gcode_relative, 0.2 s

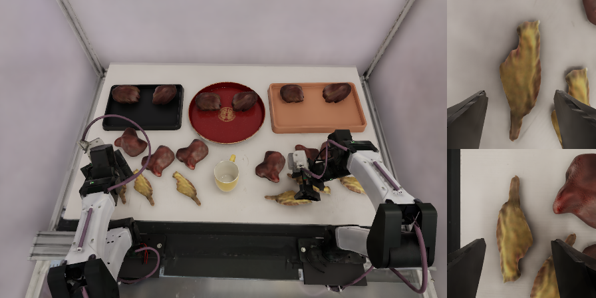R 177 -197 97, -2 74 -68, 100 2 0, 69. L 202 390 71, 55 41 -73, 59 -81 -1, 69. Camera -179 12 939, 50 2 -87, 3 -100 -1

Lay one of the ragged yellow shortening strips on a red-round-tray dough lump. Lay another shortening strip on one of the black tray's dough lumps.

T1 G91 G1 X-1.4 Y0.9 Z-5.8 A-0.9 B0.1 C1.7 S67.8
T2 G91 G1 X0.1 Y-0.1 Z0.3 A-0.1 B0.2 C0.1 S68.2
